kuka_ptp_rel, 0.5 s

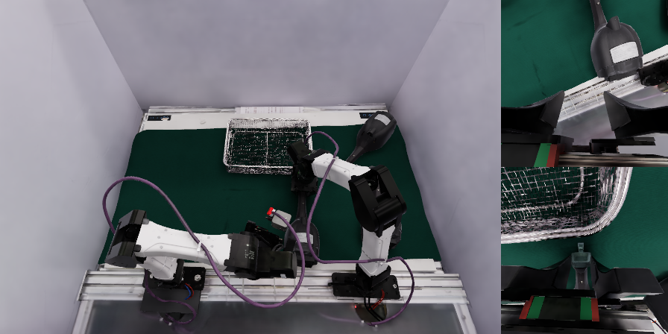R joints 31 110 73 -40 9 35, 322 -126 17, 26 -4 -96, -9 -100 2, 40. L joints -93 85 68 -58 -36 -67, 60 4 143, 58 -24 -78, -36 -93 1, 86. Camera -172 13 964, 54 6 -84, 5 -100 -4

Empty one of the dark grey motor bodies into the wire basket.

R: PTP_REL {A1 -2.79, A2 -2.66, A3 -3.40, A4 -0.20, A5 0.92, A6 3.94}
R: GRIP(0.0)
L: PTP_REL {A1 -3.61, A2 10.28, A3 2.58, A4 2.62, A5 -0.35, A6 -4.45}
